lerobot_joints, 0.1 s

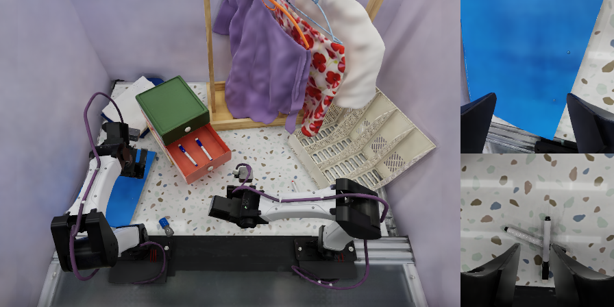R joints 79 92 57 -41 40 74, 140 -19 73, 66 5 -75, 2 -100 -5, 39. L joints 6 69 48 -45 -14 13, 236 380 109, 36 28 -89, 0 -96 -30, 86. Camera -167 11 968, 49 0 -87, 0 -100 0
{"right_j1.pos": 78.5, "right_j2.pos": 92.3, "right_j3.pos": 56.9, "right_j4.pos": -41.3, "right_j5.pos": 40.0, "right_j6.pos": 73.5, "right_grip.pos": 45, "left_j1.pos": 6.3, "left_j2.pos": 69.1, "left_j3.pos": 48.3, "left_j4.pos": -45.2, "left_j5.pos": -13.7, "left_j6.pos": 12.8, "left_grip.pos": 99}

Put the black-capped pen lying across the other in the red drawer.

{"right_j1.pos": 78.4, "right_j2.pos": 93.3, "right_j3.pos": 53.7, "right_j4.pos": -40.8, "right_j5.pos": 42.8, "right_j6.pos": 74.6, "right_grip.pos": 46, "left_j1.pos": 6.3, "left_j2.pos": 69.1, "left_j3.pos": 48.3, "left_j4.pos": -45.2, "left_j5.pos": -13.7, "left_j6.pos": 12.8, "left_grip.pos": 100}
